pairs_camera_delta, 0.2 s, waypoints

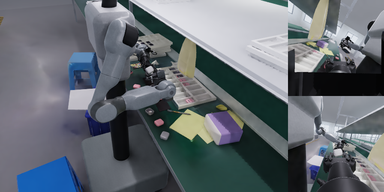R 39 -161 1354, -27 -42 87, 94 -31 14, 52. L 47 -151 1422, 23 67 -71, -85 -22 -48, 68. Camera 878, 0 -81 -59

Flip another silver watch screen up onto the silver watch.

R: position x=+38 y=-75 z=-74 rotation rx=+23.2 ry=+1.2 rz=+3.4 grip=-27 | L: position x=-6 y=-59 z=-79 rotation rx=-35.9 ry=-24.3 rz=+11.5 grip=+1
